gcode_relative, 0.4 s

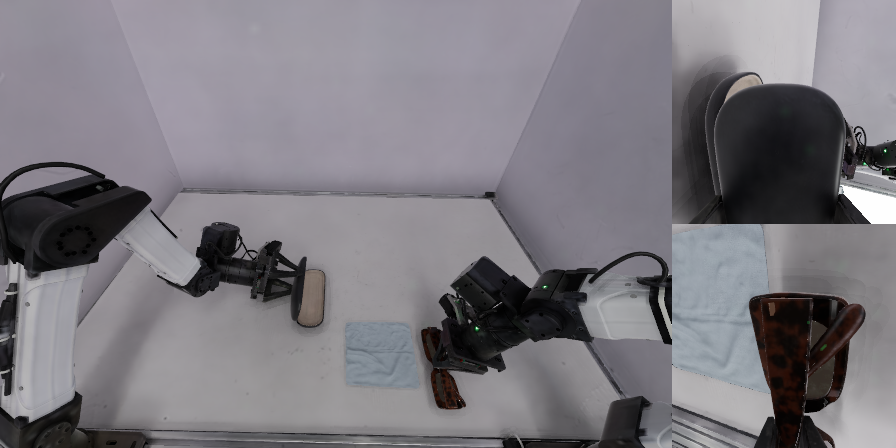R 149 -195 57, 3 38 -93, -5 -92 -38, 12. L 326 101 58, 4 -96 -28, 3 -28 96, 58. Camera -92 5 594, 76 0 -65, 2 -100 2

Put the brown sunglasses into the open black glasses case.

T1 G91 G1 X64.5 Y78.4 Z0.5 A3.0 B0.4 C1.4 S7.4
T2 G91 G1 X0.0 Y0.0 Z0.0 A0.0 B0.0 C0.0 S52.6
